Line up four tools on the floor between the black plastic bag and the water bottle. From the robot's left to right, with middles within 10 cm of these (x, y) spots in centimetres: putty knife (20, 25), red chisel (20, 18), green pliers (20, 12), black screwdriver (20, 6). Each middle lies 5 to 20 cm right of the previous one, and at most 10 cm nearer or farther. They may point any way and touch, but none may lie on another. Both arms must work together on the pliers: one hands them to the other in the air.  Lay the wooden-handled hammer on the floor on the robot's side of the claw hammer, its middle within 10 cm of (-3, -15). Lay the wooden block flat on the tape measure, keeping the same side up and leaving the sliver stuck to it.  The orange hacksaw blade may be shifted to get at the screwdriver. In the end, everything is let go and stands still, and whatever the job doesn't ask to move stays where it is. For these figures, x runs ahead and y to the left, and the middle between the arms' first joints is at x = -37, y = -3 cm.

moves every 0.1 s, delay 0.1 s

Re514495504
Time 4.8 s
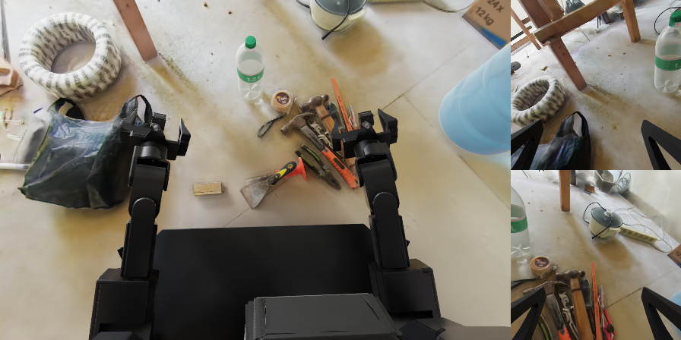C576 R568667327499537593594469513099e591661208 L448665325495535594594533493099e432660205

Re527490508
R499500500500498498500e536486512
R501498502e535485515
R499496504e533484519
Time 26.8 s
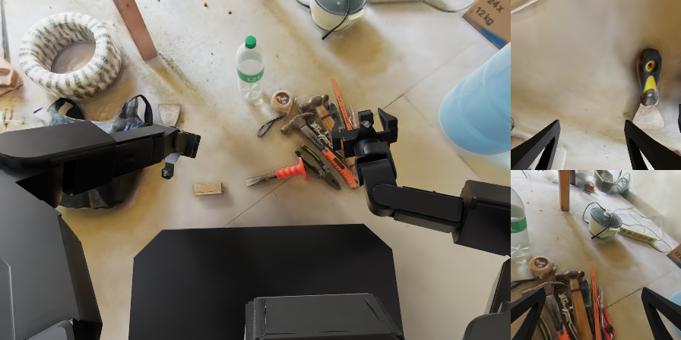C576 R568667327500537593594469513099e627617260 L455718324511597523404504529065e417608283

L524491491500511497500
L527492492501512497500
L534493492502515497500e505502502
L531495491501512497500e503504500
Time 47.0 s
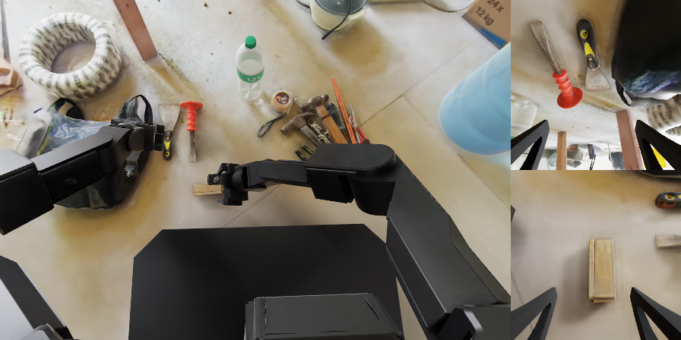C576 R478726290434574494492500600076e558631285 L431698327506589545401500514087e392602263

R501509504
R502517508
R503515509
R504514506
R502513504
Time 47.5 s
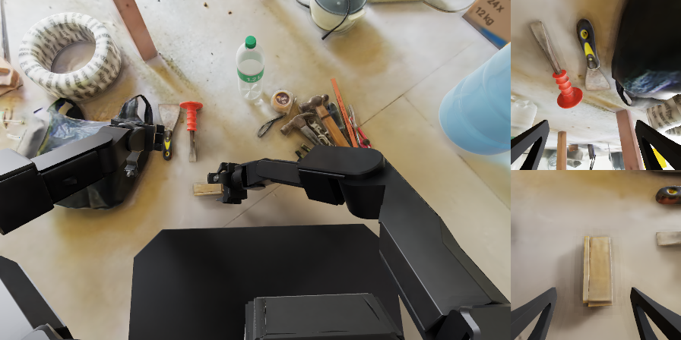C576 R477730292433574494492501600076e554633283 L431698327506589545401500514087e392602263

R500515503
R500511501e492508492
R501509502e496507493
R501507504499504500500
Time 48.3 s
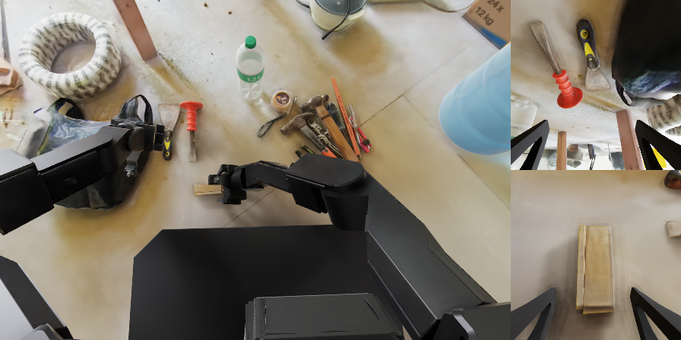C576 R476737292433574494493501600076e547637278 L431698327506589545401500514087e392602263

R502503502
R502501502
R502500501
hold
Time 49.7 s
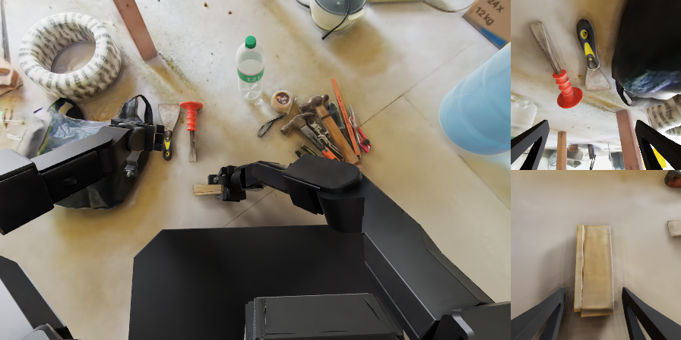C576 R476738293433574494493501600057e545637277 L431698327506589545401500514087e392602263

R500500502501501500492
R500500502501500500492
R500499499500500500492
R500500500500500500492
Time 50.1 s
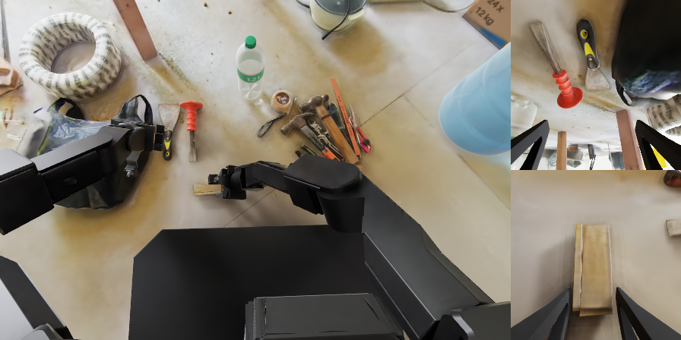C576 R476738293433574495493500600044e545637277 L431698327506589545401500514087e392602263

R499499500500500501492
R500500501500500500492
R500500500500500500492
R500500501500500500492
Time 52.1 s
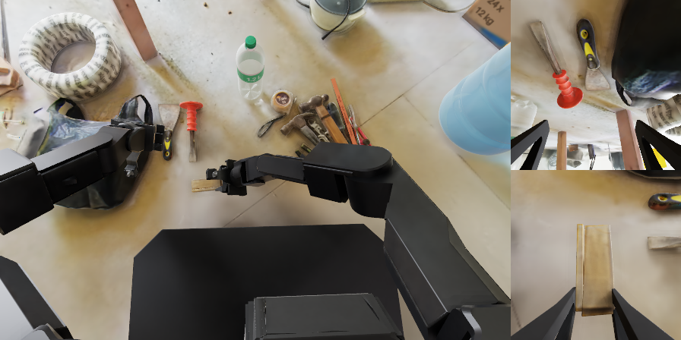C576 R476726294433574494492501600034e557631284 L431698327506589545401500514087e392602263

R500498502
R501499503
R501499503
R501500502
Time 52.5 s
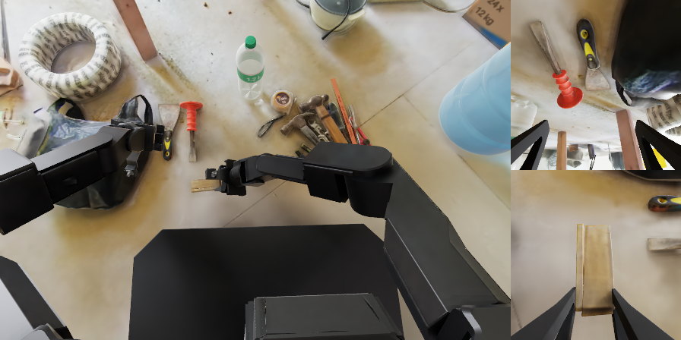C576 R476725294433574494492501600034e558631284 L431698327506589545401500514087e392602263

hold
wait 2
R510495511500507500500
R520490522500514500500
R520490517500511500500
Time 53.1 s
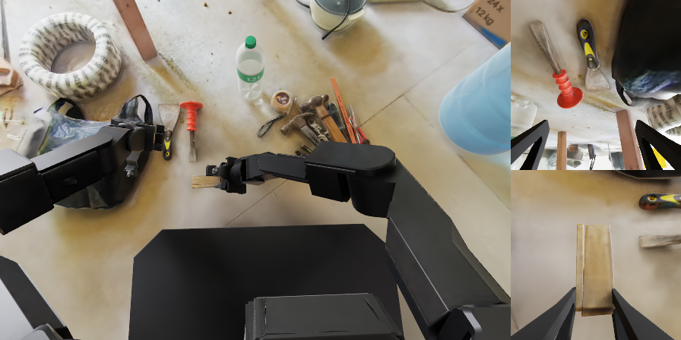C576 R478724297433574499500501600034e560631285 L431698327506589545401500514087e392602263

R518490517500511500500
R513486518500513502500
R508488511500509502500
R516495514499511501500
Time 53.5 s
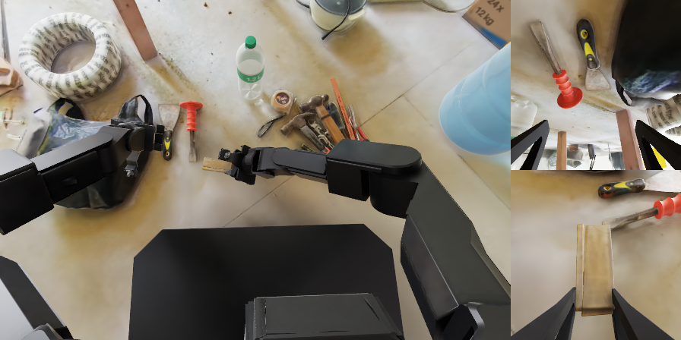C576 R486720307434575512518500598034e571630285 L431698327506589545401500514087e392602263

R518496520499515501500
R514498512500510500500
R516503509499510500500
R517504513498514501500
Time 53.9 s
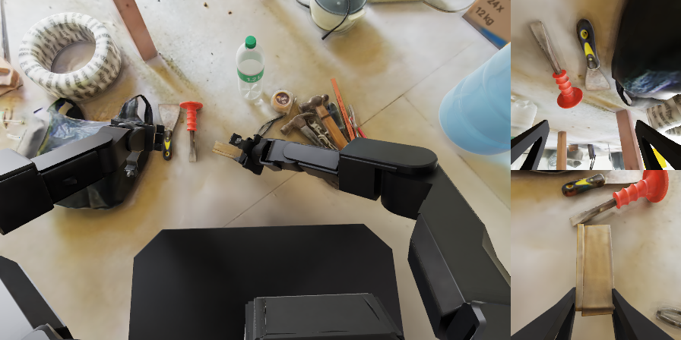C576 R493717317438574525536499593034e577630284 L431698327506589545401500514087e392602263

R513505507498510501500
R518507508498511500500
R521508513498515500500
R517508508499510500500
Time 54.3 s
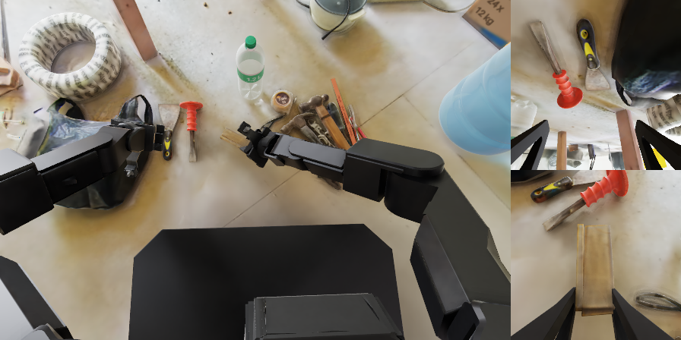C576 R499716325442574535552500586034e580630283 L431698327506589545401500514087e392602263

R519509510498511499500
R524510516498516499500
R520509511499512499500
R521510511498512499500
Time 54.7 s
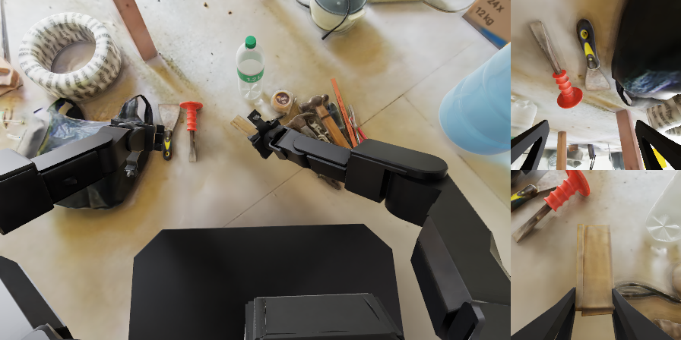C576 R505716333449573545566500575034e581631282 L431698327506589545401500514087e392602263

R525511515498516499500
R520511511499511499500
R518510510498511500500
R521510515498516500500
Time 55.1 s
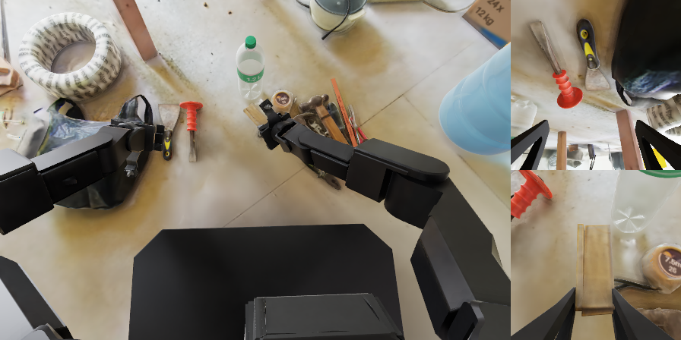C576 R513716341458574553578500562034e582632281 L431698327506589545401500514087e392602263

R516509511499512499500
R512510510499511500500
R514511514498514501500
R511511510498511500500
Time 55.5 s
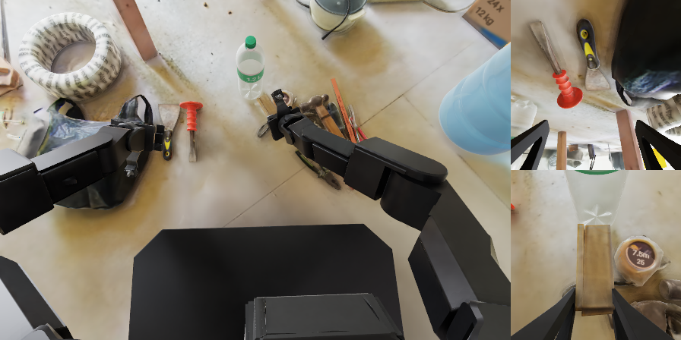C576 R522717349469574560589501546034e581632281 L431698327506589545401500514087e392602263

R515511512499512499500
R517511515500514500500
R512509513500511500500
R510511510499509499500
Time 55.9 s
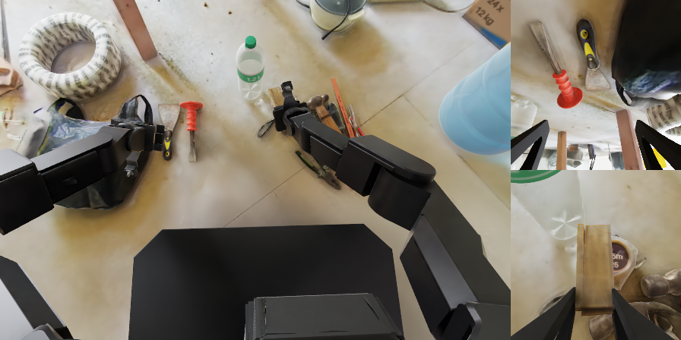C576 R528719356480575563595501530034e576633281 L431698327506589545401500514087e392602263

R510511511500508499500
R507508509501506499500
R503508506501503499500
R500510503
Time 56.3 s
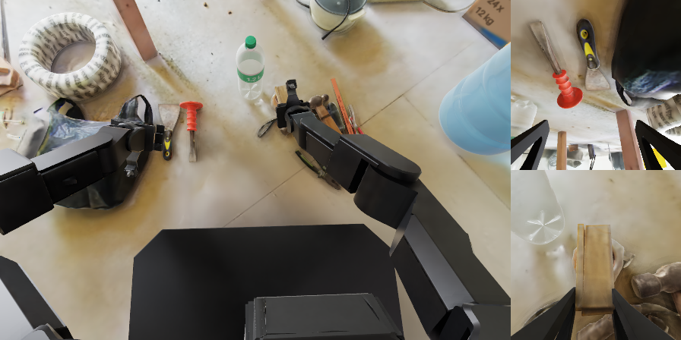C576 R532723359486575565598500521034e570634282 L431698327506589545401500514087e392602263

R500510501
R499506501
R500506501
R498507501
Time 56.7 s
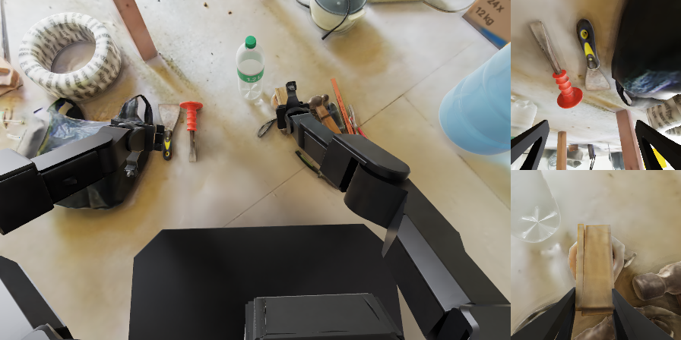C576 R532726359486575565598500521034e565634282 L431698327506589545401500514087e392602263

R497507501
R497504501
R500505499
R501505499
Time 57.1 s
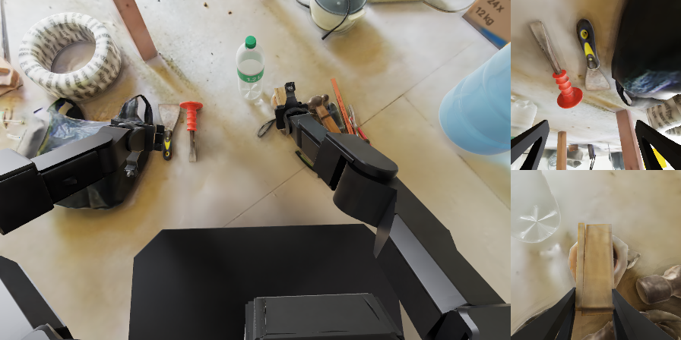C576 R532728360486575565598500521034e559633283 L431698327506589545401500514087e392602263

R501505498
R501504497
R501504496
R500504496
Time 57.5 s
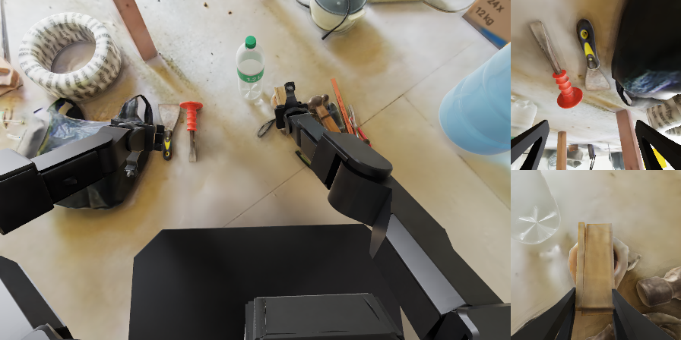C576 R532728361486574565598500521034e557633283 L431698327506589545401500514087e392602263

R499504496
R499503497
R500504497
R500503497
R500503497
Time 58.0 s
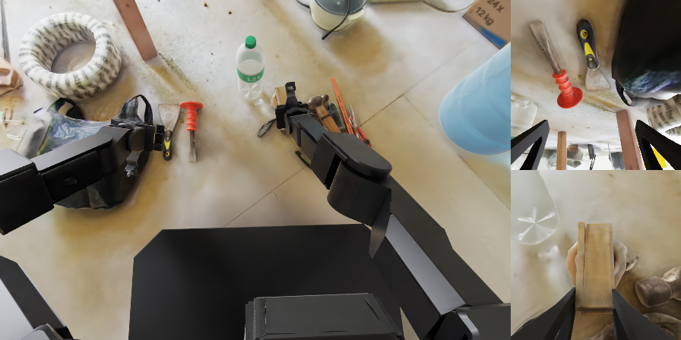C576 R532728361487574566598500520034e557633283 L431698327506589545401500514087e392602263

R498503497
R498503497
R499502498
R499502497
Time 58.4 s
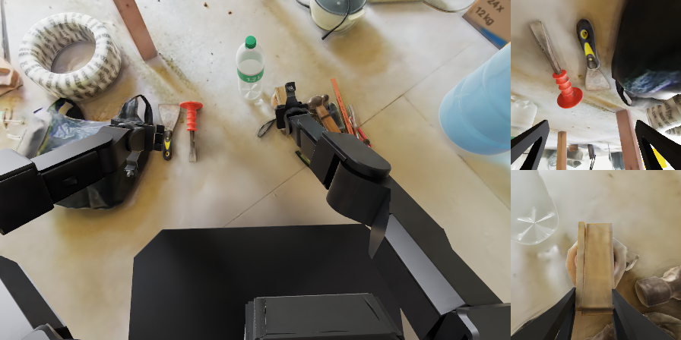C576 R532728361487574566598500520034e556633283 L431698327506589545401500514087e392602263

R499502498
R499502497
R500502498
R500502498
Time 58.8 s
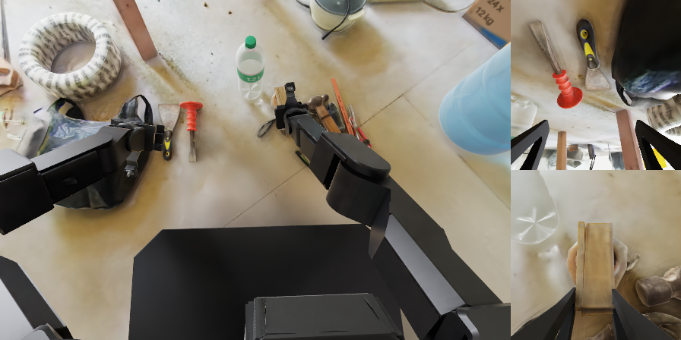C576 R532728361487574566598500520034e556633283 L431698327506589545401500514087e392602263

R501502499
R501501499
R501501499
hold
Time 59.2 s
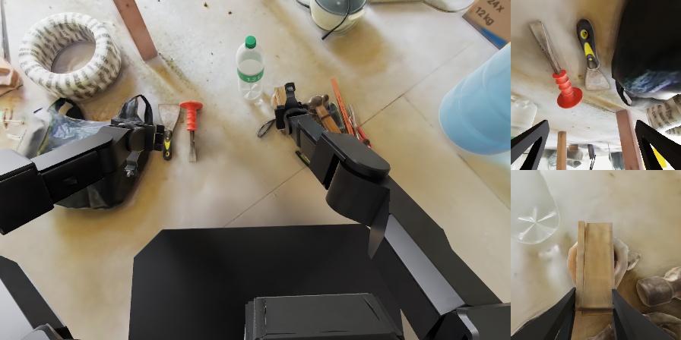C576 R532728361486574566598500520034e556633283 L431698327506589545401500514087e392602263

hold
hold
R500501499499500500540
R501501499499501500540
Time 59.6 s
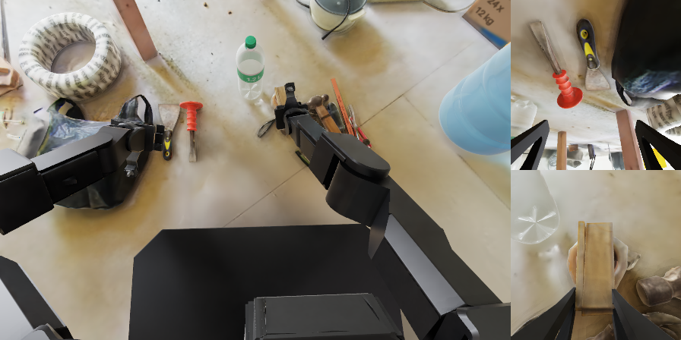C576 R532729360487574565598500520041e556633283 L431698327506589545401500514087e392602263

R500498502501501500528
R499493507502500501509
R499493507
R499494507
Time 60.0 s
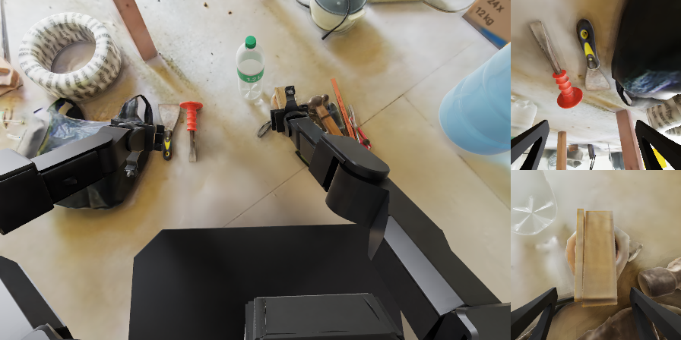C576 R532730358487576564598500520075e556634282 L431698327506589545401500514087e392602263

R499494506
R503494506
R499495505
R500497503
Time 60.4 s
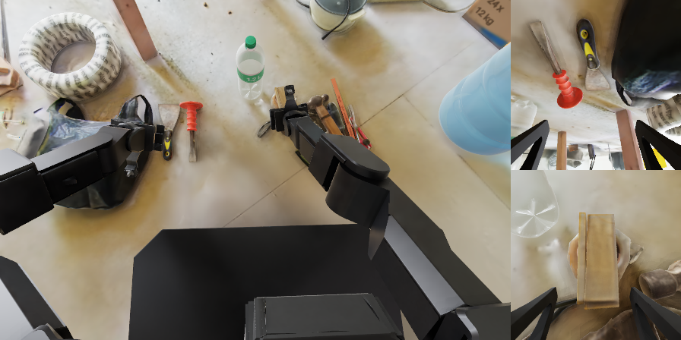C576 R531729359487575565598501520075e556633283 L431698327506589545401500514087e392602263

R503499502
R502500500
R503501500
R502501500
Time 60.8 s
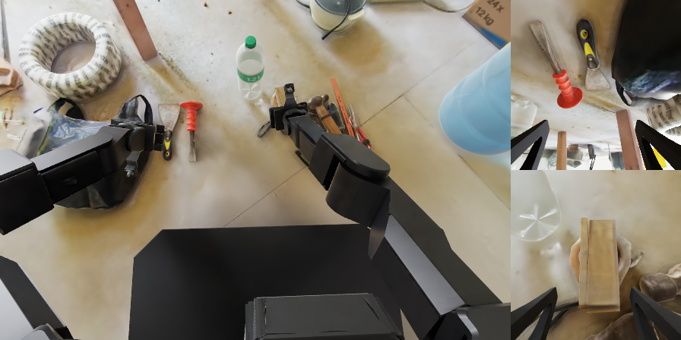C576 R531729360486575565598501520075e556633283 L431698327506589545401500514087e392602263

R502500500
hold
R496499500
hold
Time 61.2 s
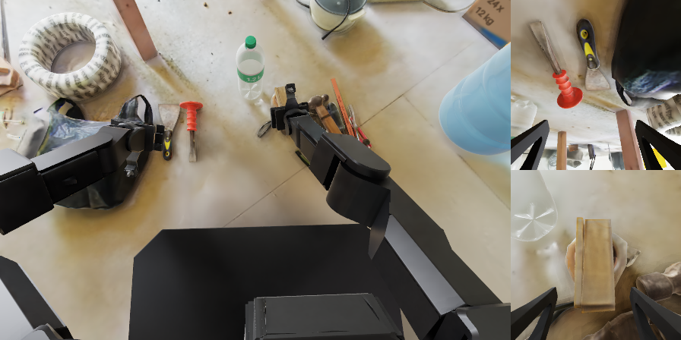C576 R532729360487575565598500519075e556633283 L431698327506589545401500514087e392602263

hold
hold
R500497500
R500493501
R499490499
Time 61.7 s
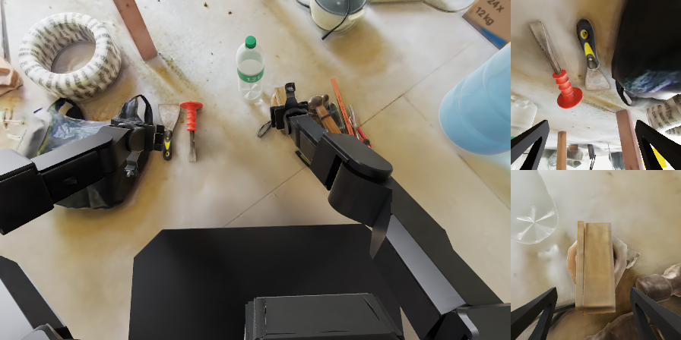C576 R532727360487574566598500519075e558633283 L431698327506589545401500514087e392602263

R498489498
R493487495
R492487493
R493484489498496500500
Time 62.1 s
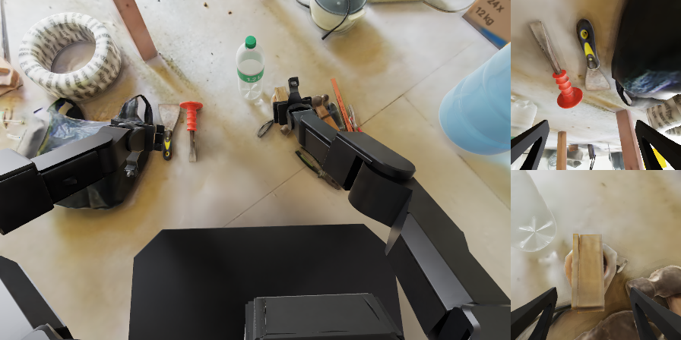C576 R533722361488574566598500518075e569633283 L431698327506589545401500514087e392602263

R497483484497496499500
R503487475493492497500
R505494465488488495500
R508498465488487494496
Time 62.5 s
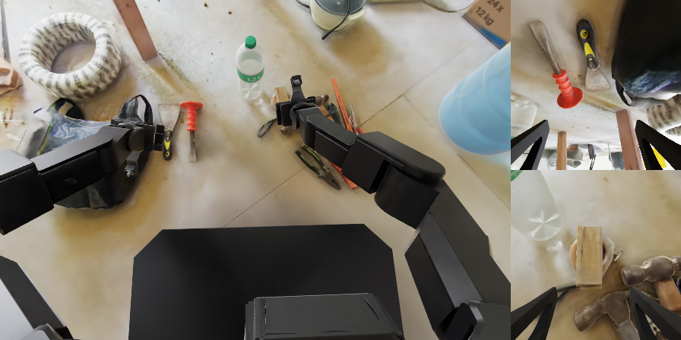C576 R535716354487581558597499523075e582631282 L431698327506589545401500514087e392602263

R509497469488487494500
R510498471488487494500
R511499471488487493500
R514502470487488492500
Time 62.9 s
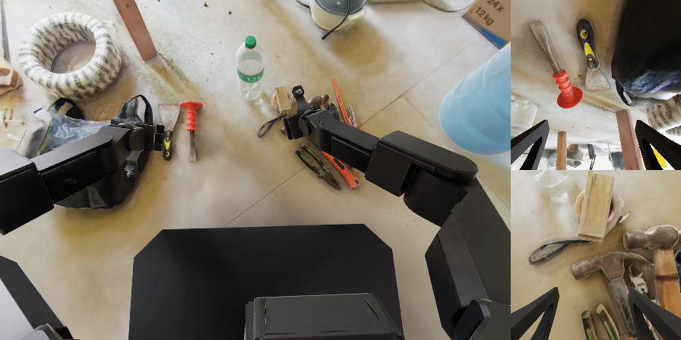C576 R540716341486591538592497539072e592626281 L431698327506589545401500514087e392602263

R514503470488488493500
R515502470488488493500
R517502469487489493500
R515504472488490493500
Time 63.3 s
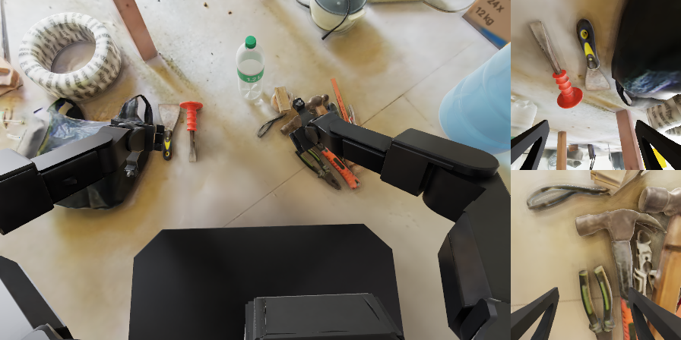C576 R546717328491598518584498554072e597622282 L431698327506589545401500514087e392602263

R513506476490491494500
R510507480492492495500
R508510487495495496500
R507512494497498497500
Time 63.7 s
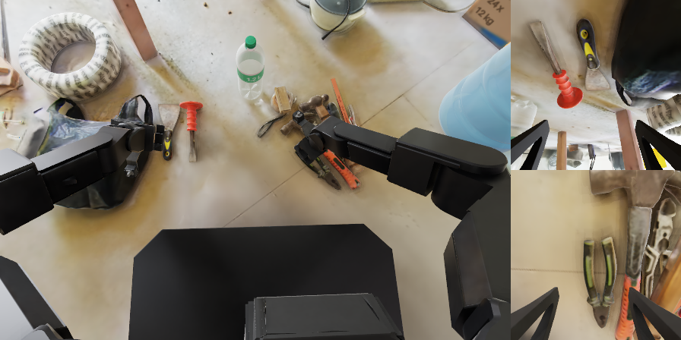C576 R550719320496600504577500564072e599621282 L431698327506589545401500514087e392602263

R507513496498499497500
R505514495498499498500
R501513493498498498500
R500514492498499498500
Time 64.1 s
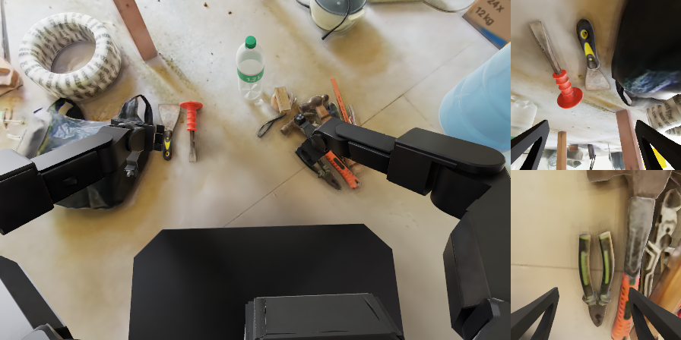C576 R552722319498600502576500565072e598621283 L431698327506589545401500514087e392602263

R500515491498498499500
R501516490497498499500
R502515489498499498500
R501512491
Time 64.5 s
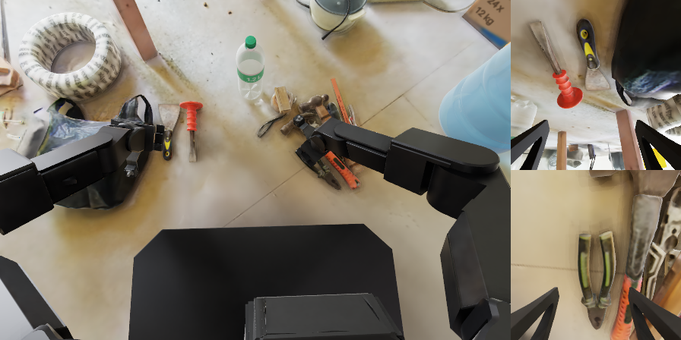C576 R553724319498600501575501566072e597622283 L431698327506589545401500514087e392602263

R499510491
R498509492
R498508492
R498508492
R499509492
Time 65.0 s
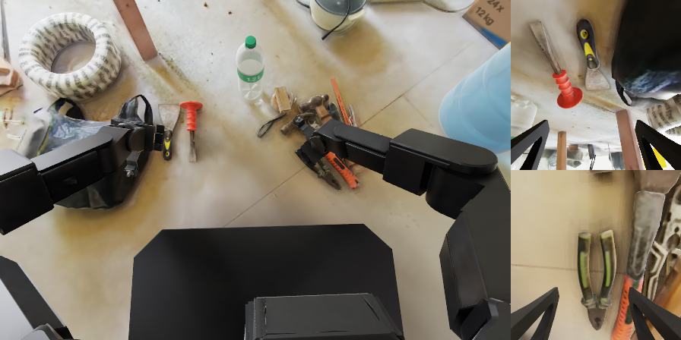C576 R553725318499600500575501566072e596622283 L431698327506589545401500514087e392602263

R499507494
R501503497
hold
hold
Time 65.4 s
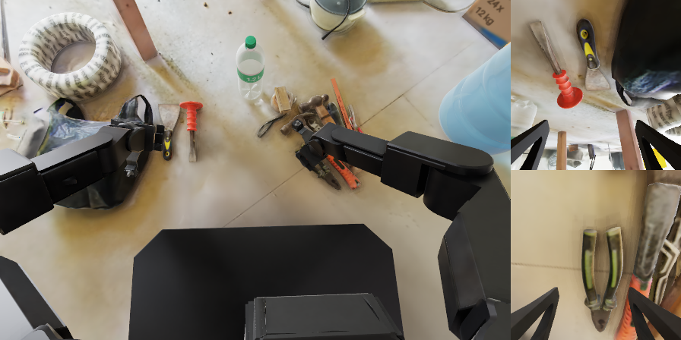C576 R552727316499600500575501566072e595623282 L431698327506589545401500514087e392602263

hold
R502506501
R503513502
R503517502
R502518500
R502516500
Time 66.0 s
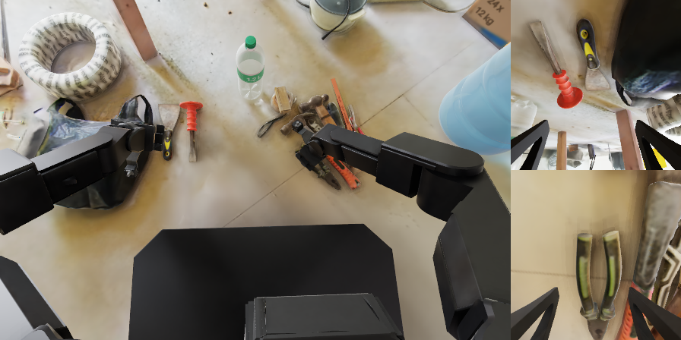C576 R553731318499600500575501567072e592625282 L431698327506589545401500514087e392602263

R503513500
R503511500
R502507500
R500506500
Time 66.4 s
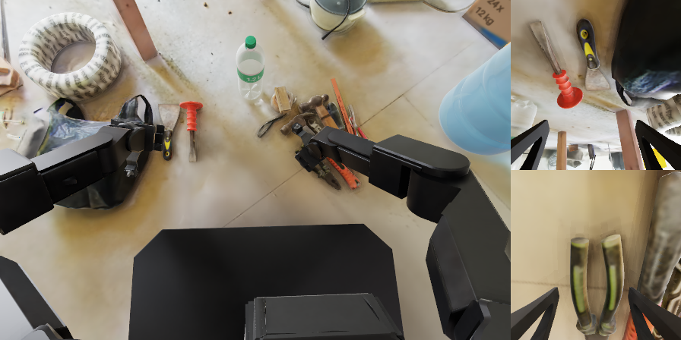C576 R554736318499600500575500566072e589628282 L431698327506589545401500514087e392602263

R499507499
R499508498
R499509498
R500506499
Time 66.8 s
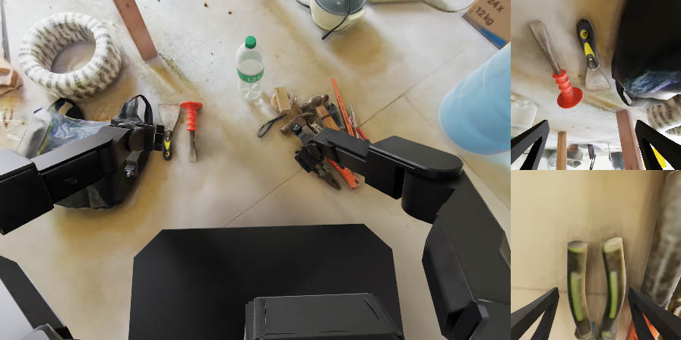C576 R553738318499600500575501566072e586629282 L431698327506589545401500514087e392602263

R500503499
hold
hold
hold
R499501499499499500460
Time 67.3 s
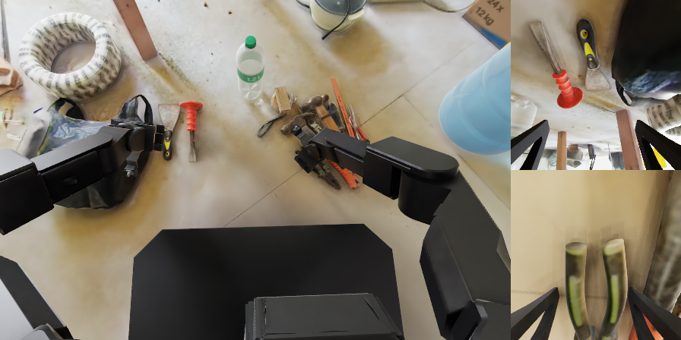C576 R553739318500600500575500566072e585630282 L431698327506589545401500514087e392602263

R500501499499499500460
R499500500500500500460
R499500500500500500460
R499500499500500500460
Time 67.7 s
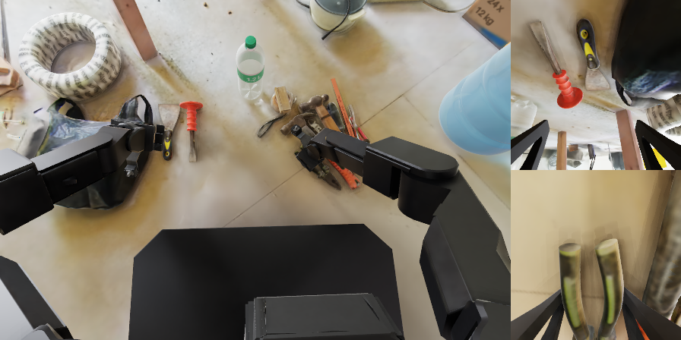C576 R554739318500600499575501567056e585630282 L431698327506589545401500514087e392602263

hold
R499495502
R499490504
R499480506
R499471507
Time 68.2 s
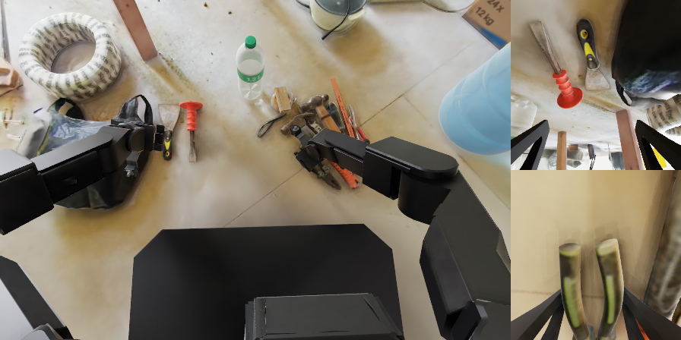C576 R553739317500600499575501567056e586629282 L431698327506589545401500514087e392602263

R503463512
R503458515
R500469513
R496482510501499503490
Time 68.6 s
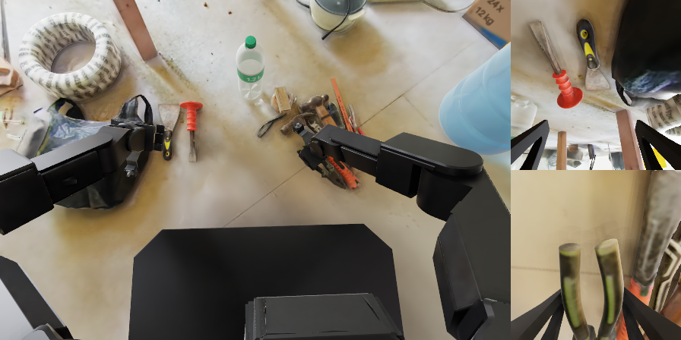C576 R554730317502600499574500567056e593625283 L431698327506589545401500514087e392602263

R498489508
R499490509
R499490509
R499490510
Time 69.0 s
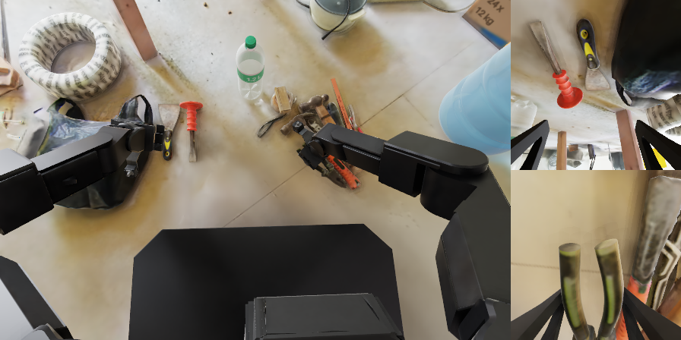C576 R554729317501600498573501568056e594624283 L431698327506589545401500514087e392602263

R499490509
R501493507
R502497502
R503500499
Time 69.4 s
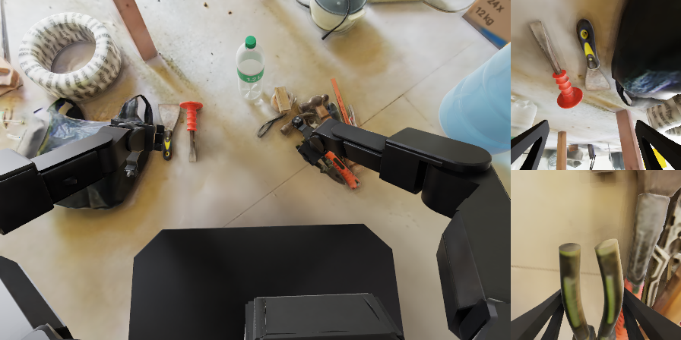C576 R553726319499600500574501568056e594622284 L431698327506589545401500514087e392602263

R502501499
hold
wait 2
R491500501501505500490 L514503496
R482499504501511500490 L528506492
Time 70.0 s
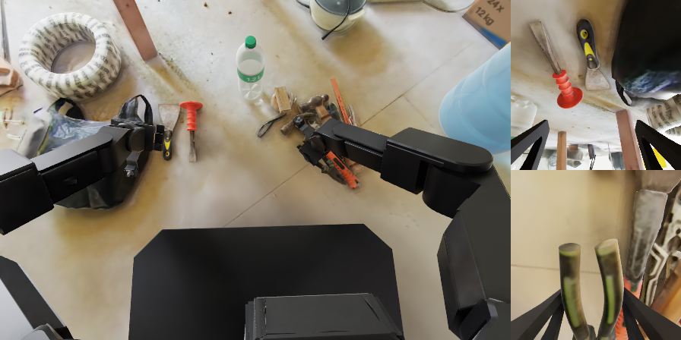C576 R554726320500600500575500566056e594622283 L430698327505589546401499513087e393603263

R474500501501510502490 L542508489499503498500
R465502498501508503490 L553511485498505496500
R466503495500510502490 L549510485499503497500
R470504495499509502490 L542510486
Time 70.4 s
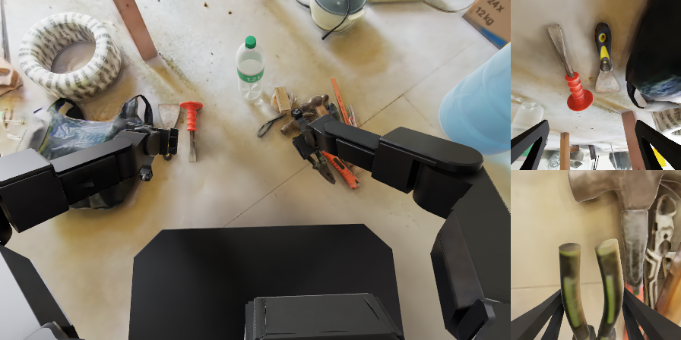C576 R548724323501600503586497551056e591624284 L440700324504589546401498513087e396606266

R469502497500509503490 L545510486499503498500
R472503499500511501490 L547509487499503498500
R474504497500510501490 L546509486499503498500
R473504497500510501490 L545509485499503498500
